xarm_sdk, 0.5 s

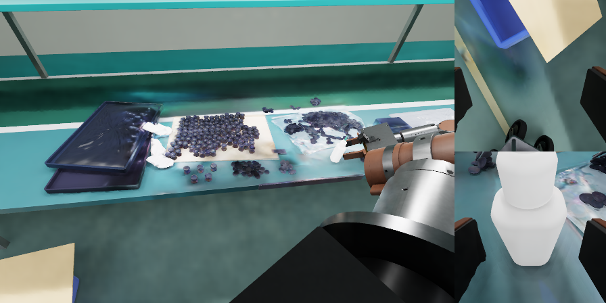R 354 -735 52, 65 57 -50, 66 -75 0, 58. L 563 459 -34, 24 2 -97, 64 -76 15, 72. Base. Head -35 43. Camera 138 -45 582, 59 -43 -68, -58 -81 0
right.set_servo_cartesian([354.0, -734.7, 52.5, -179.4, -59.8, 41.0])
right.set_gripper_position(684)
left.set_servo_cartesian([563.3, 458.8, -34.4, 171.5, -11.0, 41.8])
left.set_gripper_position(848)
base.move(0.0, 0.0, 0.0)
head.move(-35.4, 42.9)

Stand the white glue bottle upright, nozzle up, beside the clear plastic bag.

right.set_servo_cartesian([334.3, -752.2, 66.7, -179.4, -59.8, 40.9])
right.set_gripper_position(689)
left.set_servo_cartesian([563.3, 458.8, -34.5, 171.5, -11.0, 41.9])
head.move(-35.3, 42.9)
